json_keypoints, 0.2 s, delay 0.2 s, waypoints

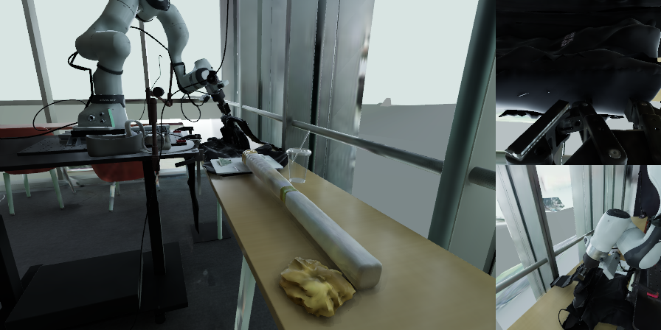R 573 254 198, 45 3 -89, -10 99 -1, 37. Camera 258 -1316 372, 25 93 -28, 96 -26 0
{"arm": {"points": [518.9, 250.1, 305.4, 576.0, 225.7, 198.8, 570.0, 282.6, 197.9]}}

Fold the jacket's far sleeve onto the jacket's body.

{"arm": {"points": [514.9, 250.2, 311.8, 569.6, 244.9, 204.6, 567.7, 264.8, 204.5]}}
